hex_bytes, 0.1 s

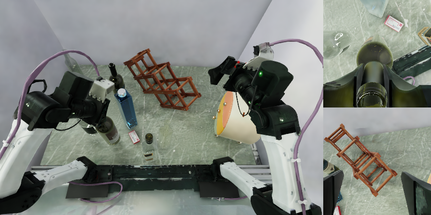R 237 423 406, -15 21 96, 95 30 8, 87. L -211 552 290, 27 82 50, 87 2 -50, 28. Camera 854, 3 85 52, 100 -4 0

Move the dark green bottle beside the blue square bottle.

8008008008008008000007F17EF81A80E8057E0FFF
